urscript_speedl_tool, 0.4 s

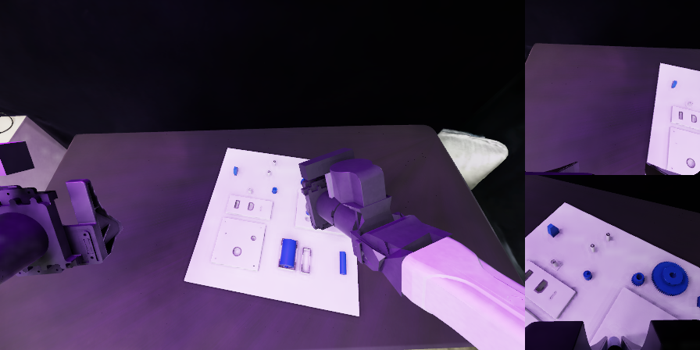R 114 478 203, -27 69 67, 93 0 38, 14. L -254 323 100, -6 68 73, 100 0 8, 74. Camera 554, 0 85 52, 100 0 0

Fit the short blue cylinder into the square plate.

speedl(in_tool([0.048, -0.106, -0.052, 0.16, 0.06, -0.17]), a=5) # right
rq_move(255) # right
speedl(in_tool([0.000, 0.000, 0.000, 0.00, 0.00, 0.00]), a=5) # left
rq_move(1) # left
